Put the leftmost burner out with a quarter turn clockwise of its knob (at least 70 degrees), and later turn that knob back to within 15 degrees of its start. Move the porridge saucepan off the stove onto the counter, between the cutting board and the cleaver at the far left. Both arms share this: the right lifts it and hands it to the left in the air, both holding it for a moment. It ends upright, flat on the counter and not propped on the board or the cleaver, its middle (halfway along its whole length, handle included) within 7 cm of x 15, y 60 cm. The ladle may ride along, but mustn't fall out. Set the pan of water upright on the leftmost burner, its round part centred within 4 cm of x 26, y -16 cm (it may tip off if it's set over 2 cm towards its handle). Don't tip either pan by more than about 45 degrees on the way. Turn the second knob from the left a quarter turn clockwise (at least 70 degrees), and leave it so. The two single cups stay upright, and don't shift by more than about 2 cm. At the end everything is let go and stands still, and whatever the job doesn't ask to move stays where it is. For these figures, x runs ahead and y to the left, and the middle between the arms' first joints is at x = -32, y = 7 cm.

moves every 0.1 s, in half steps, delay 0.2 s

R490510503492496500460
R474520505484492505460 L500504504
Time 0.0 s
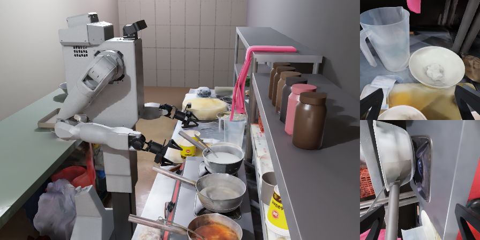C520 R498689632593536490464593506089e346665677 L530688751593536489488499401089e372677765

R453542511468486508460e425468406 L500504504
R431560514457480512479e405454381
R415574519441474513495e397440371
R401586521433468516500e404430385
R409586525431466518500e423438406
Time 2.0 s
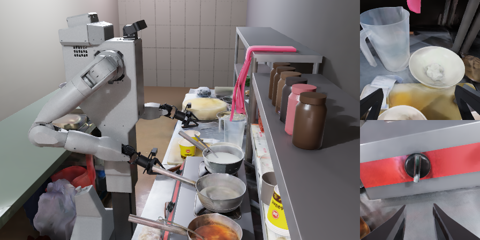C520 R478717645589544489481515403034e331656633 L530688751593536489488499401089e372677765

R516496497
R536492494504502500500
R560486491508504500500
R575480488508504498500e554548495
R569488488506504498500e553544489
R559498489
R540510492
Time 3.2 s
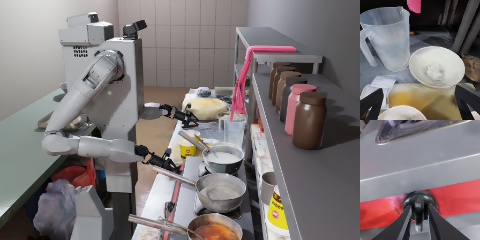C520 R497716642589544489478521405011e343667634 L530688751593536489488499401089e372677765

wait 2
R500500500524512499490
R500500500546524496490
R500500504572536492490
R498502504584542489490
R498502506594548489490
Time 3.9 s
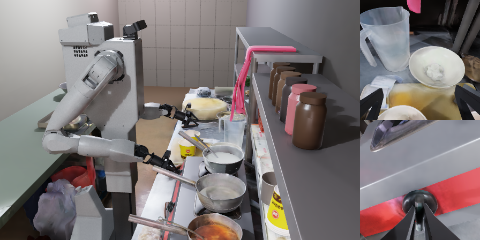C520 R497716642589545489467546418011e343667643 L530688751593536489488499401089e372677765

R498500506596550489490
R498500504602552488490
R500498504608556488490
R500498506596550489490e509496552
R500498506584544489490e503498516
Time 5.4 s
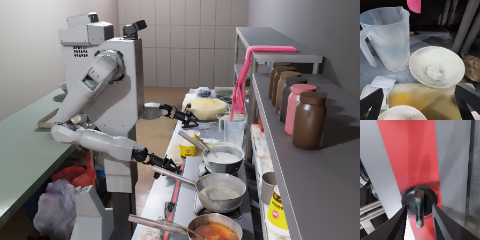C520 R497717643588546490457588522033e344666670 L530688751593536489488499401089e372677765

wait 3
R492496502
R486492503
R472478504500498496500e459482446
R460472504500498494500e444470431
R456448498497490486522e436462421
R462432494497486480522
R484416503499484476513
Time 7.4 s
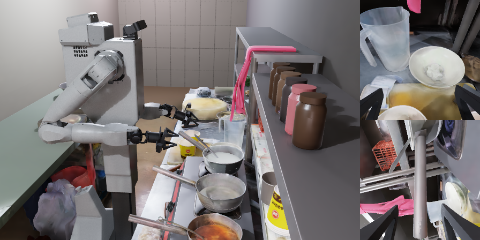C520 R497674653599515506484597517054e334661655 L530688751593536489488499401089e372677765

hold
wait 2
R518504507
R537508514
R567510518
R587512517502500500500
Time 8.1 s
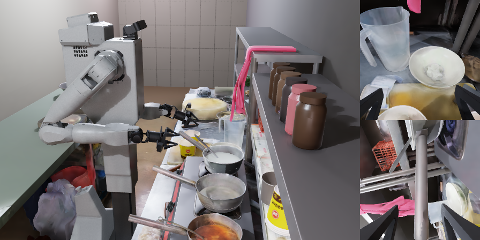C520 R500675655599516507483597517054e339664654 L530688751593536489488499401089e372677765

R593510513
R588506505
R562504503
R542504502e543522486
R518504501500500500460e517510485
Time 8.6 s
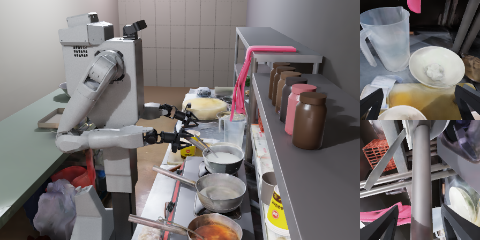C520 R519677658599515507484597518054e355675656 L530688751593536489488499401089e372677765

R504506500498500502460
R500504500500500500460
R500496498500502498476
R500496498500502498476
R500496498500502498476
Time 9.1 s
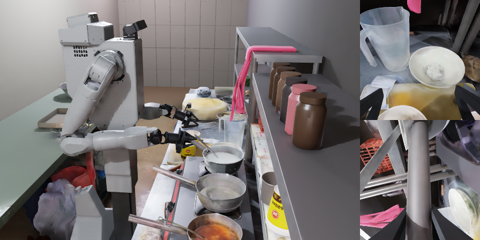C520 R521679659598517507482597517025e359677654 L530688751593536489488499401089e372677765

R500496498
R500496498
R500496498
hold
R500484500498500496490
R498474502496500494490
R496456504494500492490
R496440504491500490490
R498438504491498488490
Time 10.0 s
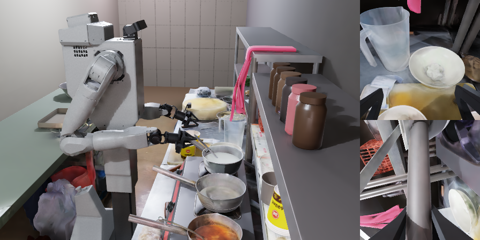C520 R520678659598518506482597517025e358677655 L530688751593536489488499401089e372677765

R502436502491498484490
R504442502493498484490
R506446500493498484490
R508448500495498482490
R508448500495498482490
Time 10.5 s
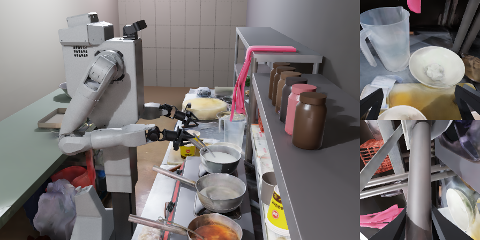C520 R518676659598520505479597515025e357676654 L530688751593536489488499401089e372677765

R508448502495498484490
R508450502495498484490
R508454500495498484490 L496498494494500502462
R508458500495500486490 L491494488488502505462
R502462504497496488490 L481490479477502511476e492496492
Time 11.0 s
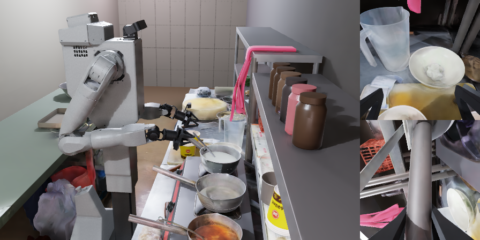C520 R518676660598519506480597514025e357676654 L530688751593536489488499401076e371677764

R496470504497496490490e497500482 L472482469469504516500e487496487
R485484517500488494490 L464476460461506520500
R475496527500482500490 L458476456455506522500
R462502542500474502490 L455476450451504523500
R455500549500472502490 L455476450451504523500e483492473
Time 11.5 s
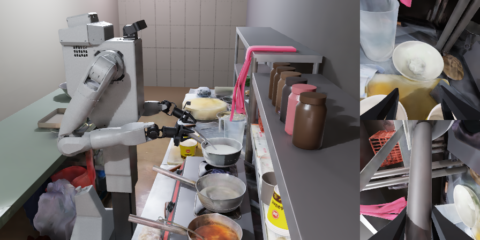C520 R517670663598513513485598512026e355675649 L524684743586544473486469406051e370677760

R453496551500470500490 L455476452451504525500e485492483
R453494551502470500490 L456476456455508524500
R453492549502470500490 L458476458455506522500
R453490549502470500490 L459474450451504523500e483490487
R453490549504470500490 L457476450451504525500e478490539
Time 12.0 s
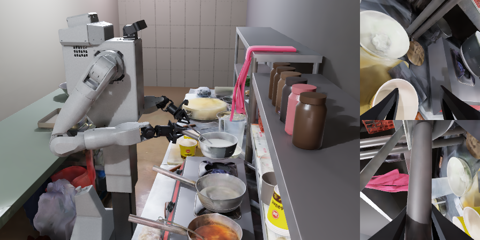C520 R506670676591515538482598506026e349672638 L513678732574544449492430429051e366675753

R455490549504470500490 L451476453451508527500e475490561
R455490549504472500490 L447476451449510527500e474486539
R453490549504472500490 L445472447445510527500
R455488549506472502490 L447474445445508527500
R455486549508470502490 L453476448451506527500e469480512
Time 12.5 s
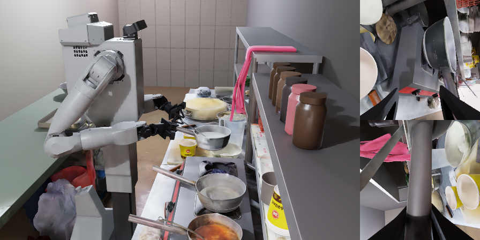C520 R495669688579515560481598500026e347668627 L502672720562532429507407464051e362672754

R460488542506474502490 L462480456459506522500e472484542
R468488536506478502490 L462488466467506518500
R481486523508488502490 L473498481479504513500
R489486515508492502490 L481500485483502511500e489490565
R496488506508498504490 L491500490492500506500e498496566
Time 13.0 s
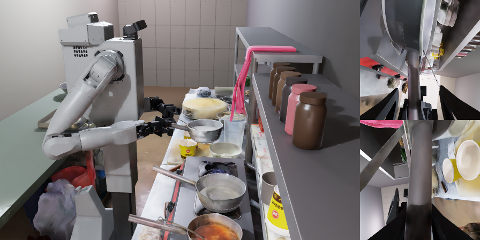C520 R485668698564516575482598495026e348667620 L493666710554515417522402497051e357669758

R500488502508500504490 L494504498e501498554
R500488502508502504490 L496504500
R502488502508502504490
R502488502510502501490
R500490502506500502490
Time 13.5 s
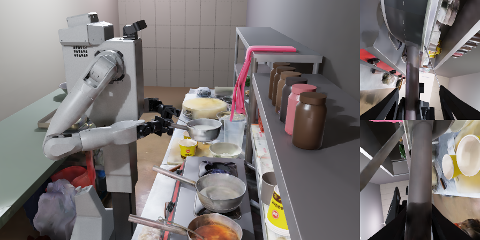C520 R485668698563516576481598495026e349667619 L492666709554514417525403499051e356668764

R500492502
hold
hold
hold
hold
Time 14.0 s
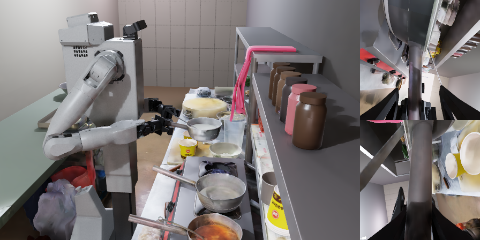C520 R485667699563514576481598498026e349667619 L492666709554514417525403500051e356668764

L505506484
L512512465
L527518440498500502500e542526528
L540518428e560536537
L544518427e572542530
L547516437
L538506456
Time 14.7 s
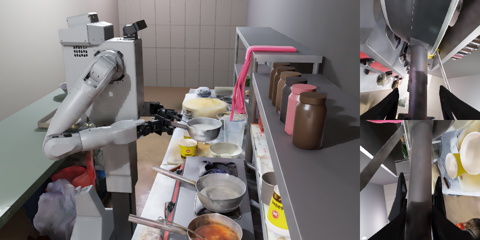C520 R485667699563514576480598498026e349667619 L497670694553514416527404502051e362672765

L526502471e536520498
L513500487502500500460e523510509
L504502498502502500460
L500502502502502500462
R500506500 L502502502500500500476
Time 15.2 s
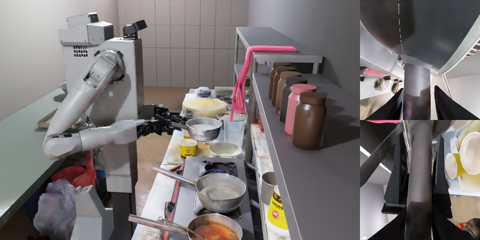C520 R485666699563513576480598500027e349667619 L502671687553513416526403501025e370677764

R500506500 L502502502502500500476
R500504500 L500502502502500500476
R500504498
L500504500
hold
